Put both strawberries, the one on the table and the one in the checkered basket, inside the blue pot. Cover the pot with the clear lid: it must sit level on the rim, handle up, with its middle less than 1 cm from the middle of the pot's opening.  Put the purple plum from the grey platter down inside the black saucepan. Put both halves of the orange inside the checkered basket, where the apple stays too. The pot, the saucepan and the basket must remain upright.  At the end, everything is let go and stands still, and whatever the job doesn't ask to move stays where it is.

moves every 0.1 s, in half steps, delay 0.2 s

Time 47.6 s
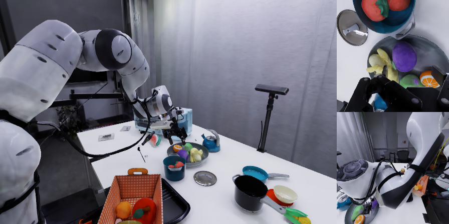C516 R508619467529596497424525560086e445495378

hold
hold
hold
hold
hold
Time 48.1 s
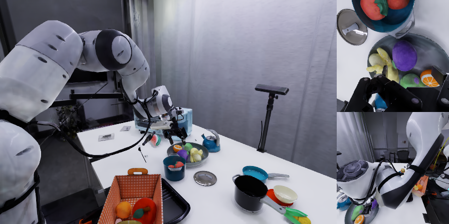C516 R509619467530595498425525561086e445495378

hold
R503510500494486500500
R509520502490470499500
R516540504490466499500
R521556506492470500500
R527574506494478503500
R534584504497486503500
R534582504499490501500
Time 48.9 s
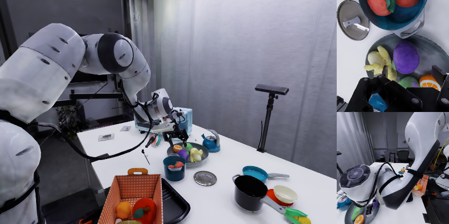C516 R510623467532595497418529550086e446498379

R533576506499492501500
R524554509499494501500
R517534511
R515518511
R512508508
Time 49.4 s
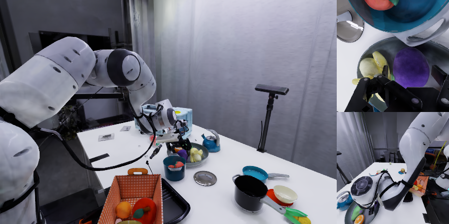C516 R514638466531595497417529547086e450508382

R509504505
R507502504
R506502503500494503460
R504500501500496503460
R500500500500498503460
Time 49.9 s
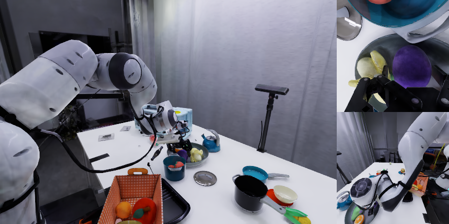C516 R515638467532595497416529546084e450510383

R496500499500500503460
R492502500500500503460
R490502499500500503460
R490502499500500503460
R489502498500500503460
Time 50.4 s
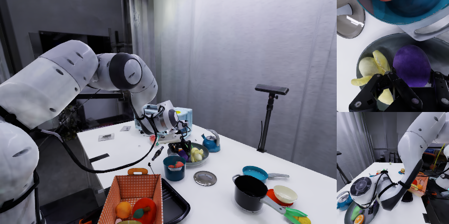C516 R516638467532595498416529545056e451509383

R486474492
R482446487
R485406478502510507490
R487370467503518511490
R503366443502524513490
R514378426501524514490
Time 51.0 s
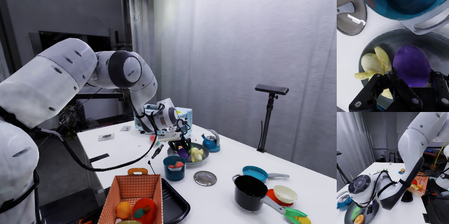C516 R517633468532595499416529547056e451507381

R520410410501522514490
R523442404499520516490
R522464403499520516490
R522472406501520514490
R520472407501520514490
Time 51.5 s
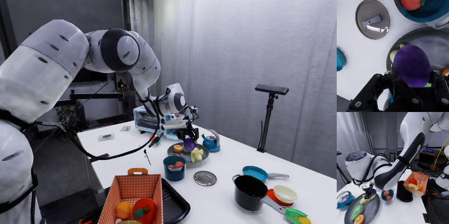C516 R526615459527596498422523558056e452495373

R520468410501518514490
R519466411502518515490
R518464410503520514490
R518464410503520514490
R518464410502520513490
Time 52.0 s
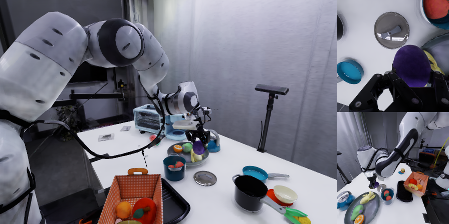C516 R536613444521598497428518568056e457492366

R516464412501518514490
R515464413501518514490
R516464414503518514490
R518464416503520514490
R500470438502514513490
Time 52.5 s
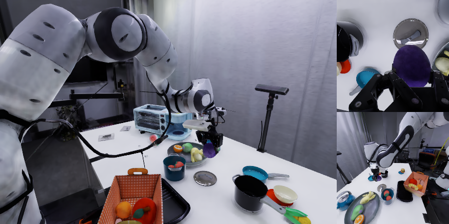C516 R546609430516599496436513576056e460489360

R498472443502512513490
R494474451503512511490
R495474452502512510490
R490476464502508510490
R490478466500508508490
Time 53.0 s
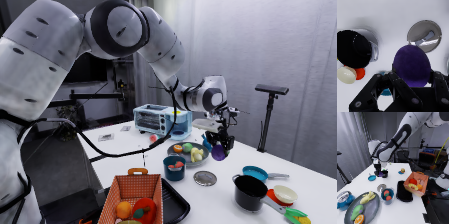C516 R553606419512599497442509581056e462487355

R488478472502508510490
R488478472500508508490
R489478474500506508490
R489478476502506507490
R489478479502506507490
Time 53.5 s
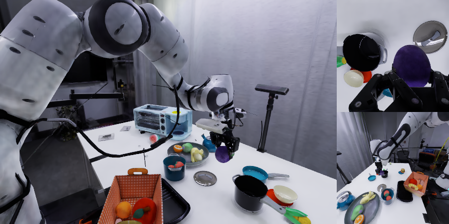C516 R556605413510599497446508584056e463487353

R489478479502506507490
R489478479500506508490
R487480485500504508490
R485480489502502507490
R483482495500502506490
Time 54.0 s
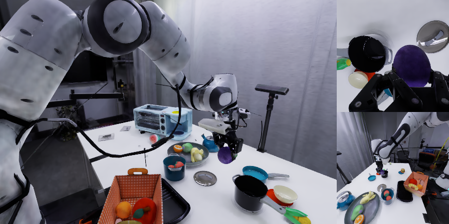C516 R558604410509600497448507585056e464486351

R481482496500502506490
R481482496500502506490
R481482496500502506490
R483484498
R486488498
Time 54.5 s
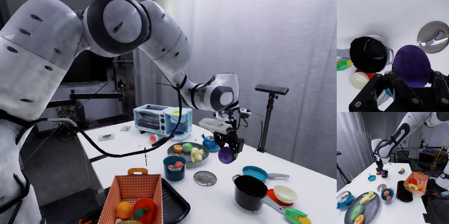C516 R557604410508600497448506585056e464486351

R490494499
R491502498
R494506497
R494506497
hold
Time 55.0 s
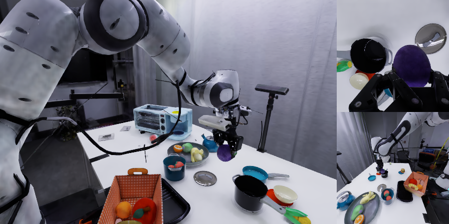C516 R556601409506600497448505586056e463485351

hold
hold
R503498503
R503498503
R504500501
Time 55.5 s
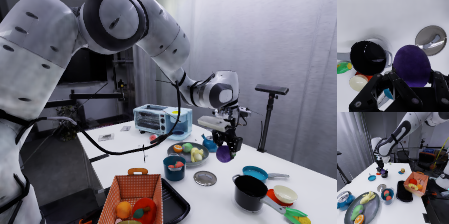C516 R555602409505600497448505585056e463485350

R504502501
hold
hold
hold
hold
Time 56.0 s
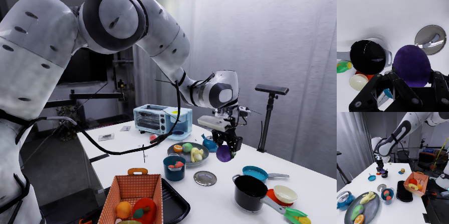C516 R555602409506600497448505585056e462484350

R518496481501512501490
R531492463503522503490
R546486444502534504490
R557482433503540506490
R559478430502544507490
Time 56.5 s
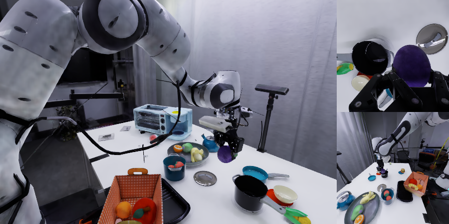C516 R557602407506600498452504588056e463484350

R558480431502546510490
R558494437502546510490
R557508441502546510490
R556542457500534508490
R553568470499522507490
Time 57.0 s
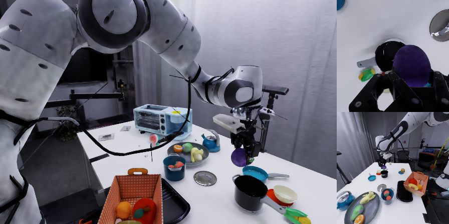C516 R568597391503600500478500598056e466486346

R542592490499512507490
R534602501499508504490
R529606510500506503490
R526604510
R523602510
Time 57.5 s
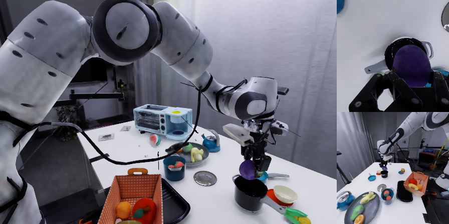C516 R572608386500600500485500599056e472492346

R522600509
R520592511
R520584511
R516560509
R512538508
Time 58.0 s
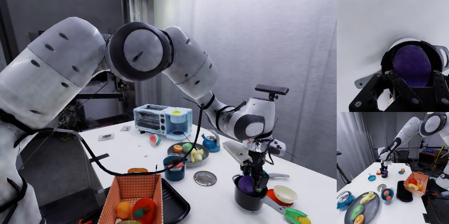C516 R573625386500600500486500599056e476500348

R510522507
R507512507
R506510505501504501517
R503508506501504501517
R502508504501504501517
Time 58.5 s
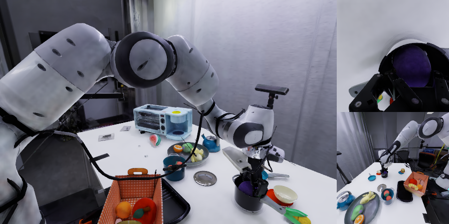C516 R573630386500600499486501599056e478504349

R502506504501504501510
R497482503
R493456502
R487416502501512501500
R479386502500518503500
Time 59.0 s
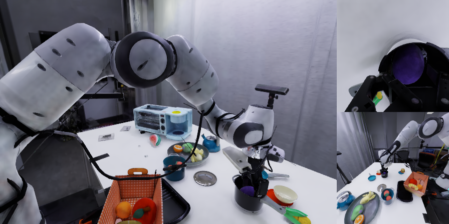C516 R573629387501600500486500599072e477502349

R461388519499522504500
R448404533497524506500
R434446548497524506500
R426482557497522506500
R426510557496522507460
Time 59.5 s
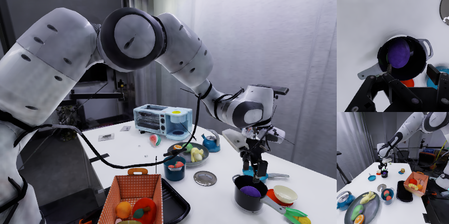C516 R572612391502600502495498600072e472494348

R431522557496522504460
R436524555497522503463
R440520556497522500474
R440518556497522500484
R440516556497522500494
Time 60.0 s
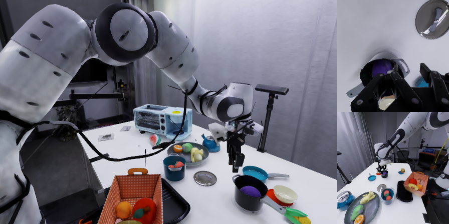C516 R560613404500600501505499600043e467491353

R439514558497522500500
R440514556499522501500
R458510537499518501500
R462508533497518500500
R467508530499516499500
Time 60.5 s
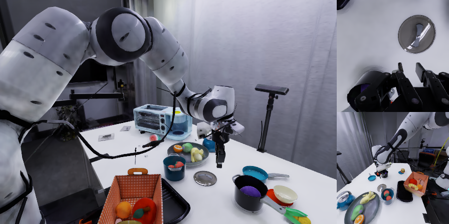C516 R549617416500600501516499599032e463491358

R467510530499516499500
R474508522497512500500
R477508519499512501500
R482506516499512501500
R484506515499510501500
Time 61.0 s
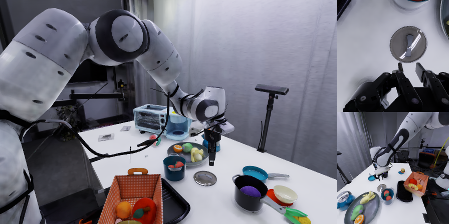C516 R543618422500600501522499598032e461491361

R484508515497510500500
R484508515497510500500
R484510515499508499500
R486510515499508499500
R488510513499508499500
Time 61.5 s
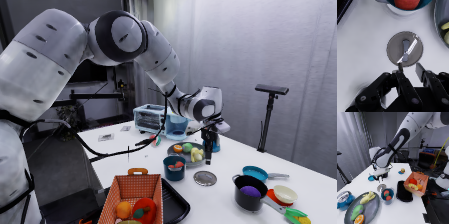C516 R540618425500600501525499597032e460491362

R492508509497508500500
R496508504497506500500
R499506501497506500500
R500506500
R500506500
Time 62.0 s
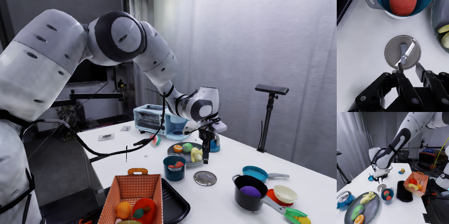C516 R538619427500600501527499596032e459491363

R499506501
R499506501
R499508501
R500508500
R501506499
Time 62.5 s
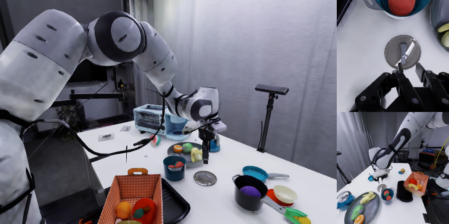C516 R538619427500600500529499596032e459491364

R503504500
hold
R503498503
R503498503
hold
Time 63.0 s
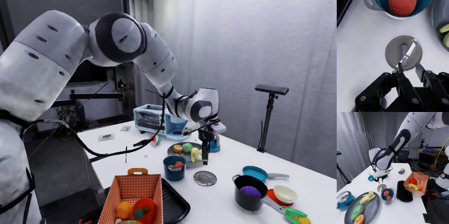C516 R538620427500600500529500596032e459491364

hold
hold
hold
hold
hold
hold
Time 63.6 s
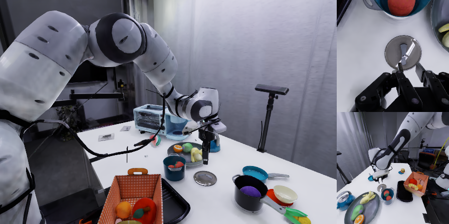C516 R538620427500600500529500596032e459493365

hold
R501524499500504500500
R504550498500508500500
R507578501500506500500
R512596505
R513596509
R512588511506504497500
R513562512506504497500
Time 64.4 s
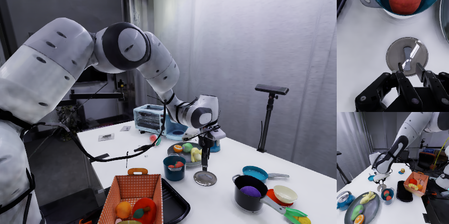C516 R537629426499600497531503595032e461497366

R510536512507504498500
R509516514507504498500
R509504514507504498500
R506504511507502498500
R505506510507502498500
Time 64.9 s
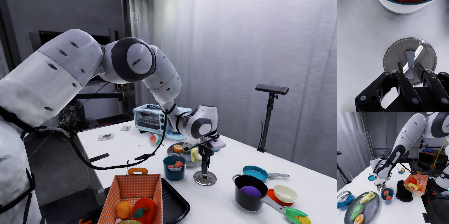C516 R538639426499600497531503595032e464504369

R503506508507502498500
R503504508507502498500
R502504507506502500468
R500502503504502501468
R497500500504500501471
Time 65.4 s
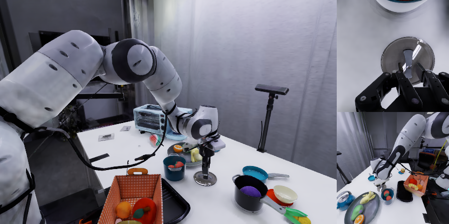C516 R539640427500600498532502595031e464504369

R494500497501500501481
R493502496501498501488
R491500495501498501488
R491500495501498501488
R491500495
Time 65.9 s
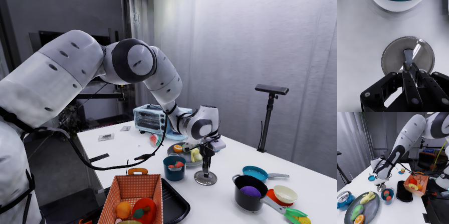C516 R540639427500600500533500594013e464503369

R485472489
R480446487
R478402485
R478360485500500500490
R470332486
R467364480
R458366478494502503490
R440396483493502505490
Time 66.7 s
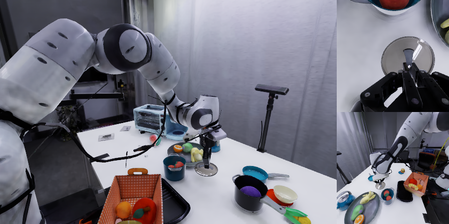C516 R540625429502600503534497594013e461495366

R425414490492504503490
R436442490492504503490
R451462485492504500490
R472476477492502500490
R485482472492502500490
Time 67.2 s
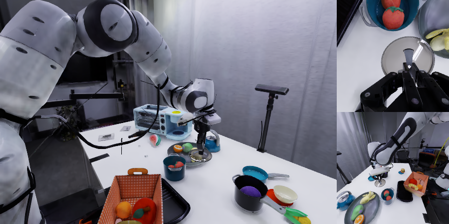C516 R532610431500600504534497594012e454485362

R490482472493502499490
R492480476493502499490
R491478481493502499490
R490482488
R493488493
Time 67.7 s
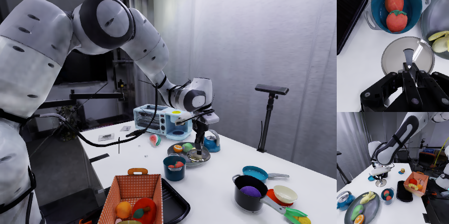C516 R531609429500600502535498594012e452483361

R497498497
hold
R503506500
R504506501
R504504504
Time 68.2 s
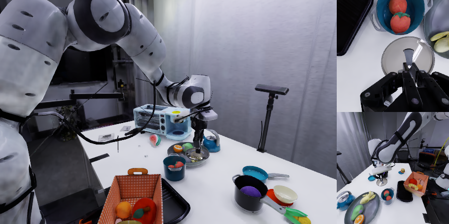C516 R529606428500600500535500594012e451481360

R504504504
R504504504
R504504504
R504504504
R504504504
R481506509
R455508516
R430510523
R412510525
R403506522
R400500517
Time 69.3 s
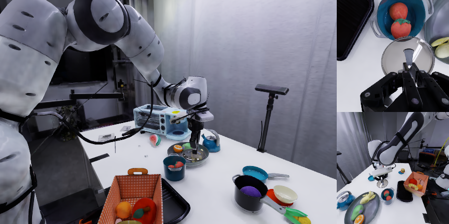C516 R524608430499600499535502594012e449481361

R407504512
R418508506
R434510501
R453514498
R467516497
